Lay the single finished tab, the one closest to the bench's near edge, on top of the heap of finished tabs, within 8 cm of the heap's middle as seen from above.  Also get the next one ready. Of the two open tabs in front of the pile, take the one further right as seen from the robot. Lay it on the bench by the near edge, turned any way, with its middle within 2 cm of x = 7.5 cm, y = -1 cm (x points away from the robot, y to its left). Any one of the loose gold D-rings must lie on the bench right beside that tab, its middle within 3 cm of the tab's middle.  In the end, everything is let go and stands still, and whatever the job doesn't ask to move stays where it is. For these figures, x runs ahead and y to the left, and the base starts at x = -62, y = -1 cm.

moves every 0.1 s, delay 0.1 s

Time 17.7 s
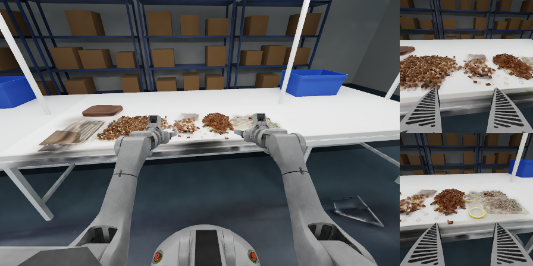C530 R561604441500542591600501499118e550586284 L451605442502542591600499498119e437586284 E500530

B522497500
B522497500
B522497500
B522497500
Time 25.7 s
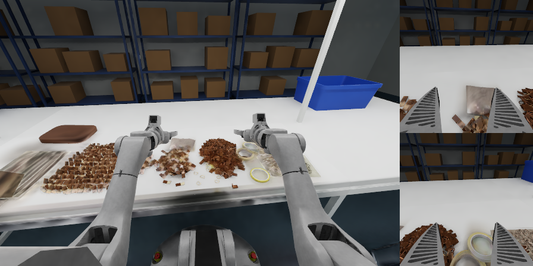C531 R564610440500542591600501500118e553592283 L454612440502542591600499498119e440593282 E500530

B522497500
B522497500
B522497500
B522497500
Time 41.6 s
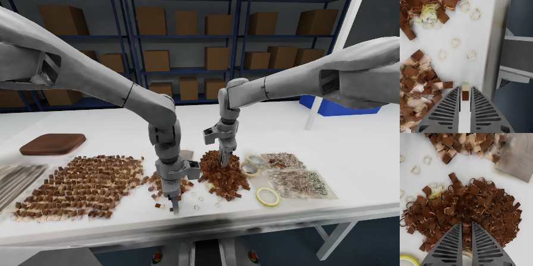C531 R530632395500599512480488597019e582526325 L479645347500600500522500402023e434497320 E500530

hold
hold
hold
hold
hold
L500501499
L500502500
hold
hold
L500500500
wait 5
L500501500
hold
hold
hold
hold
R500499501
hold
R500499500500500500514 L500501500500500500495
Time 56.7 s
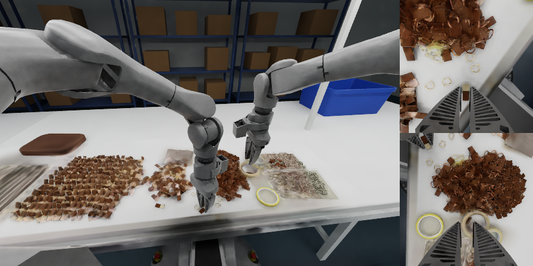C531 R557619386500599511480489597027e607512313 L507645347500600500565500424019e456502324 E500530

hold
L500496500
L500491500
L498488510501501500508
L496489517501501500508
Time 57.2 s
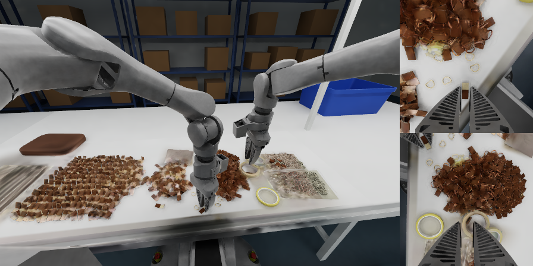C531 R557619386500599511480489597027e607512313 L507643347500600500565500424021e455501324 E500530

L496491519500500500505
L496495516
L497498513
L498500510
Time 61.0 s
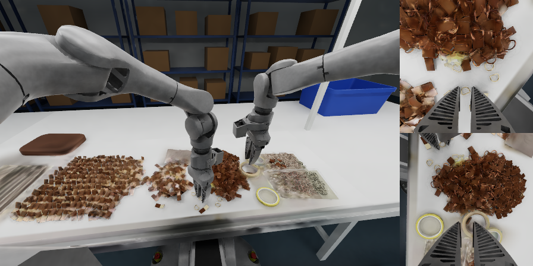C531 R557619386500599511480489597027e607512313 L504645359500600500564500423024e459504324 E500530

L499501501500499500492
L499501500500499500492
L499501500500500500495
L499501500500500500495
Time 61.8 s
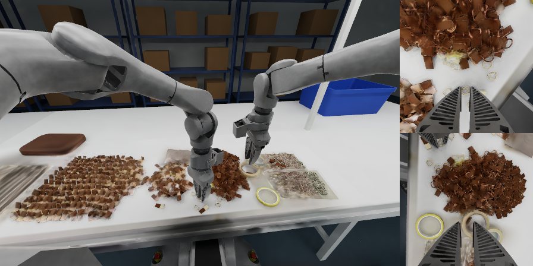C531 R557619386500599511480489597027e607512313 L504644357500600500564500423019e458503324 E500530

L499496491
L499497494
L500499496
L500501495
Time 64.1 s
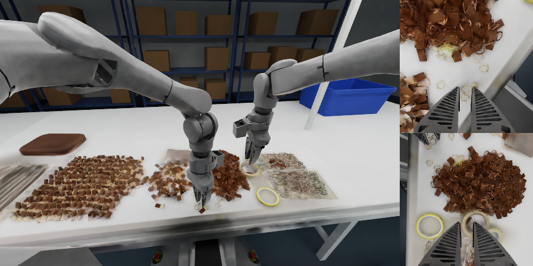C531 R557619386500599511480489597027e607512313 L503642351500600500564500423026e454499323 E500530

L476464504500500500513
L465466505500500500513
L472478505501499500508
L485489504
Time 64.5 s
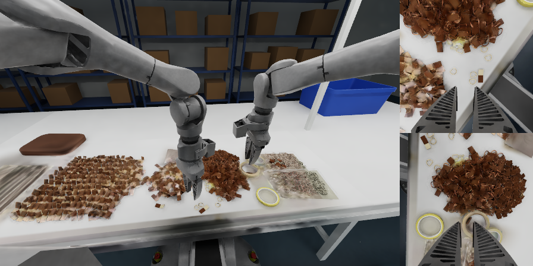C531 R557619386500599511480489597027e607512313 L494630352500600500564500423038e446491320 E500530

L492495502
L494496501
L493497500
L493497501
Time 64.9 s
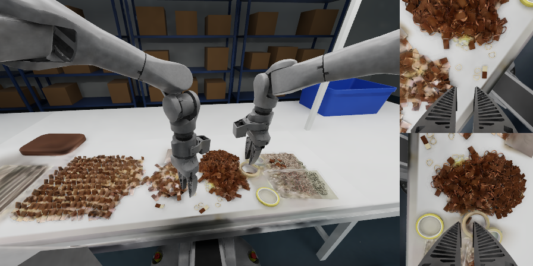C531 R557619386500599511480489597027e607512313 L491628353500600501565500424039e442489319 E500530

L494497501
L496498500
L498499500
hold
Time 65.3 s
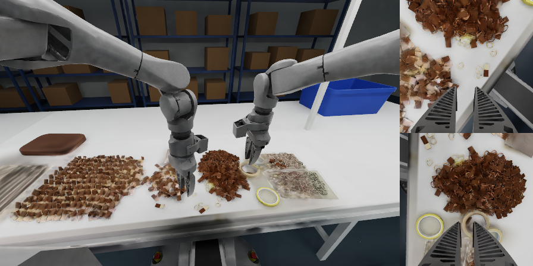C531 R557619386500599511480489597027e607512313 L489627353500600501565500424039e441488318 E500530

hold
hold
hold
hold
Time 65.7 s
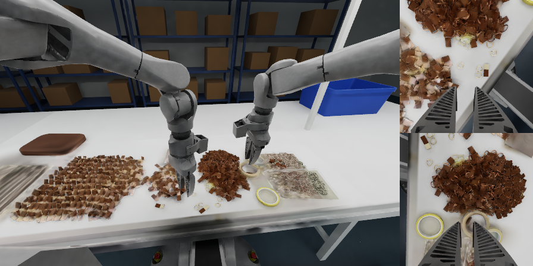C531 R557619386500599511480489597027e607512313 L489627353500600500565500424039e441488318 E500530

hold
hold
hold
hold
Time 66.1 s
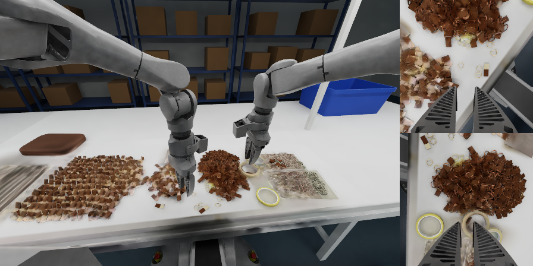C531 R557619386500599511480489597027e607512313 L489627353500600500565500424039e441488318 E500530

hold
hold
hold
hold
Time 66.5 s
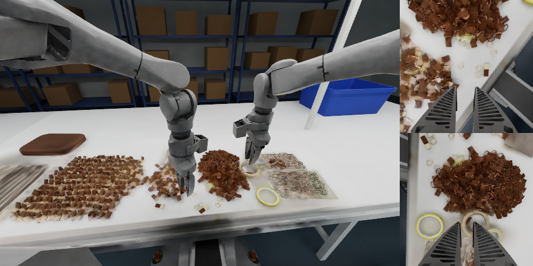C531 R557619386500599511480489597027e607512313 L489627353500600500565500424039e441488318 E500530

done
